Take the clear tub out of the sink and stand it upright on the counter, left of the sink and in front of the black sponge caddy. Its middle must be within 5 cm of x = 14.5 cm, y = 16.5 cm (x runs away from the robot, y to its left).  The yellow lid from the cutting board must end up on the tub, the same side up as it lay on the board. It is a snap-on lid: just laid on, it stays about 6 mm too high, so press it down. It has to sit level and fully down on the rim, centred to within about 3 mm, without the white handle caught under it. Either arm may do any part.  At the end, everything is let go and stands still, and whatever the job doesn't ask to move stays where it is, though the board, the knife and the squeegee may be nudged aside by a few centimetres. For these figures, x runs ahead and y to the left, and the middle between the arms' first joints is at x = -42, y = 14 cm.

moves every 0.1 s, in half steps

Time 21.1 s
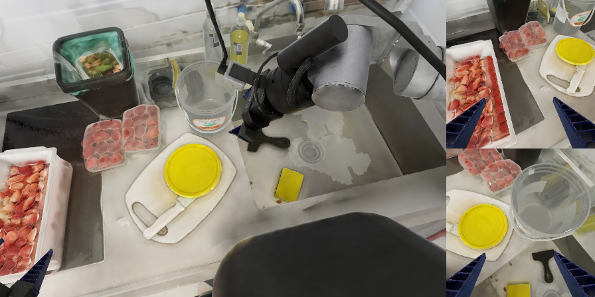C567 R507637328448582523535496594103e600567287 L404634254515558580598499482104e428592144

R496610467500500494500e492542520
R489608455e492546519
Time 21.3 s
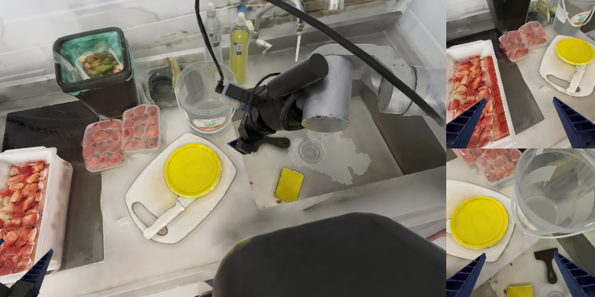C567 R507648325450583524535494594103e600571289 L404634254515558580598499482104e428592144

R483602440496496501500e491548516
R476590428494494505500e493546515
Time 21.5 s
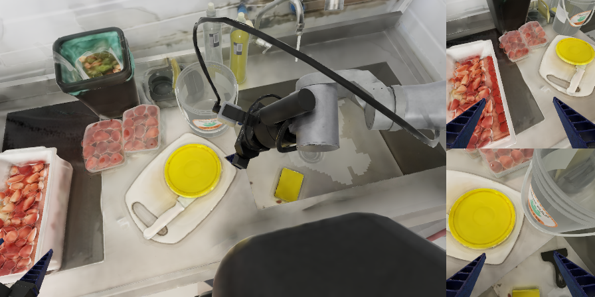C567 R505655321449583523534495594103e599575291 L404634254515558580598499482104e428592144

R474576423493494508500e495544511
R472562420493492510500e495542509
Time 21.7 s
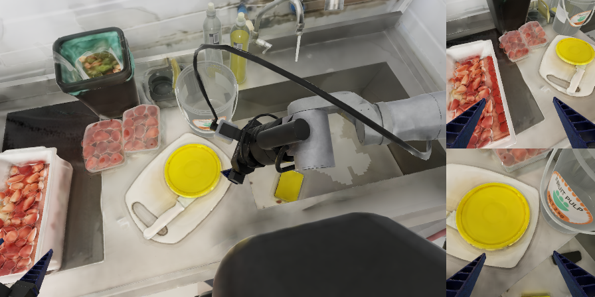C567 R502665312445581520532498595103e598580292 L404634254515558580598499482104e428592144

R477546426491492510500e496536505
R482532438491494508500e497526503
